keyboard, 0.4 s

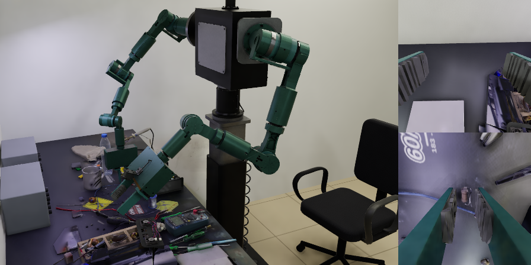R -371 876 1741, 0 100 1, 89 -1 46, 20. L -220 558 968, -70 65 -31, -40 1 92, 80. Base. Camera 900, 0 34 94, 100 0 0

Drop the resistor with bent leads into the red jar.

R> a2 f4 s4 x1
